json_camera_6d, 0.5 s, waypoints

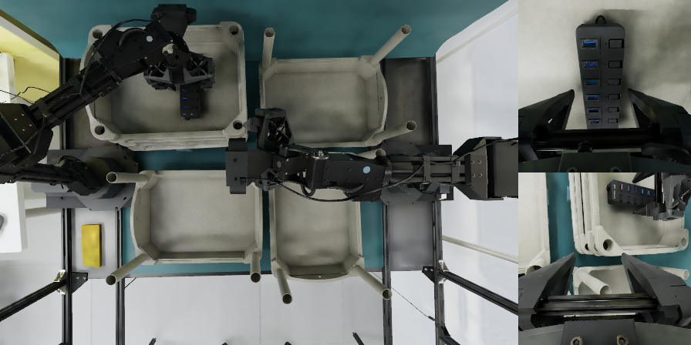R -24 -66 547, -55 -31 77, 1 -93 -36, 58. L -178 -219 662, -4 5 100, 100 -4 4, 73. Camera 857, 3 -3 -100
{"right": {"position": [-0.024, -0.066, 0.547], "rotation": [-0.833, 0.191, -0.519, 0.011, -0.933, -0.361], "gripper": 0.058}, "left": {"position": [-0.178, -0.219, 0.662], "rotation": [-0.038, -0.998, 0.047, 0.999, -0.036, 0.041], "gripper": 0.073}}

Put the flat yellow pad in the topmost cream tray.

{"right": {"position": [-0.024, -0.066, 0.547], "rotation": [-0.834, 0.191, -0.518, 0.011, -0.933, -0.361], "gripper": 0.058}, "left": {"position": [-0.180, -0.208, 0.611], "rotation": [-0.001, -0.999, 0.042, 0.998, 0.002, 0.059], "gripper": 0.074}}
